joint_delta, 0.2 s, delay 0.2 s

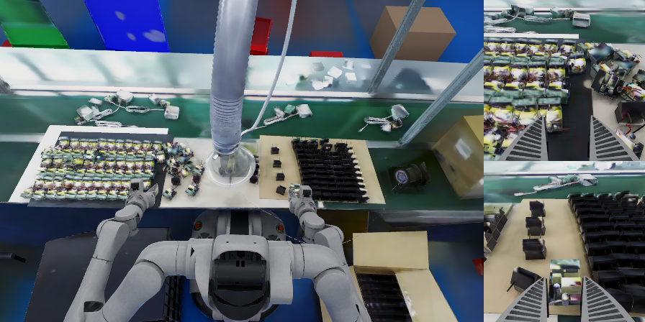R joints -123 -25 14 -155 55 -61 -35, 417 -257 54, 76 1 -65, 1 -100 0, 45. L joints 135 37 -39 -142 -68 50 24, 420 417 67, 75 8 -66, 9 -100 -2, 57. Camera -191 9 1245, 54 -1 -84, 1 -100 2

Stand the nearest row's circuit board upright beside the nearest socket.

R494489473528468542511494 L444503503524433545571499
